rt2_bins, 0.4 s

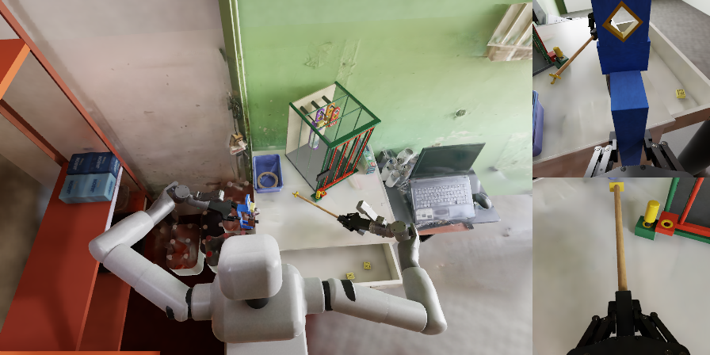R 362 -381 41, 49 68 -54, 81 -58 0, 18. L 368 79 133, -19 -89 -42, -98 21 0, 30. Camera -133 -25 1241, 52 -1 -85, -5 -100 -1

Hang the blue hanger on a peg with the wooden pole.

0 127 127 138 128 128 128 255 128 128 128 128 128 128 255
